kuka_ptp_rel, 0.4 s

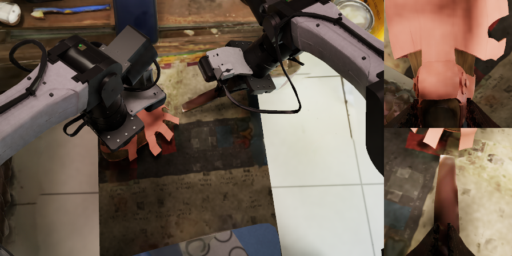R joints 27 125 95 -56 -39 -85, 336 -40 60, -23 58 -78, 92 38 1, 9. L joints -37 100 75 -67 1 11, 244 147 89, -4 2 -100, -74 -67 2, 39. Camera 0 -3 860, 31 2 -95, 0 -100 -2

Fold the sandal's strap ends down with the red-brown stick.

R: PTP_REL {A1 2.16, A2 0.49, A3 -1.09, A4 1.69, A5 -0.02, A6 -0.04}
R: GRIP(0.0)
L: PTP_REL {A1 -4.89, A2 -0.06, A3 -0.09, A4 0.23, A5 0.09, A6 -9.94}
L: GRIP(0.0)
